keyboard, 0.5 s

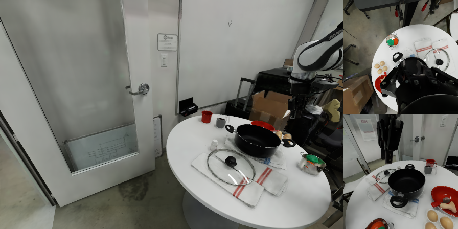R 640 322 621, 6 96 -26, -92 -5 -38, 40. Camera 605, 1 47 88, 100 -3 0

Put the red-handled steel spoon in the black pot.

> d49 f80 w101 e6 l2 x1
